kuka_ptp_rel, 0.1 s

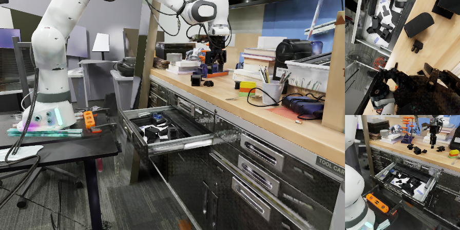R joints 7 33 -14 -84 6 116 52, 706 -45 74, -1 -1 -100, 86 51 -2, 84. Camera 135 -1100 257, 30 90 -31, 95 -32 0

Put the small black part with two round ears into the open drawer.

PTP_REL {A1 -0.21, A2 0.09, A3 0.73, A4 0.19, A5 -0.48, A6 -0.04, A7 -3.51}
